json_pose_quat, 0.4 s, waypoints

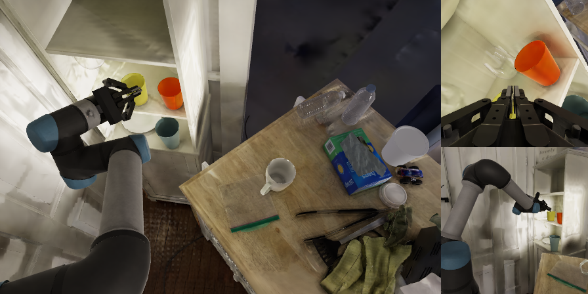R 733 167 295, 75 -52 -42, -64 -38 -67, 2. Camera 196 -82 997, 45 0 -89, 0 -100 0
{"arm": {"position": [0.733, 0.167, 0.295], "rotation": [0.060, -0.633, 0.554, -0.537], "gripper": 0.002}}

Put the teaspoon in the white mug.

{"arm": {"position": [0.668, 0.157, 0.356], "rotation": [0.193, -0.533, 0.575, -0.589], "gripper": 0.000}}
